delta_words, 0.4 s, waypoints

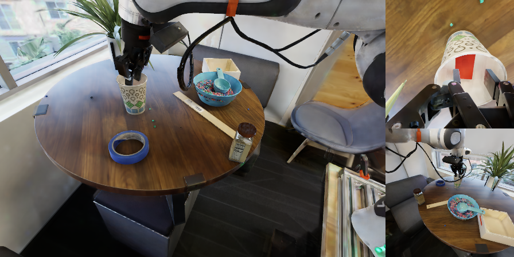R -146 288 511, -19 98 8, -36 0 -93, 36. Camera 400, 6 67 74, 100 -10 0

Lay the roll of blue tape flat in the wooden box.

R right 16 up 47 near 50 tipnear 1 tipright 1 open 1
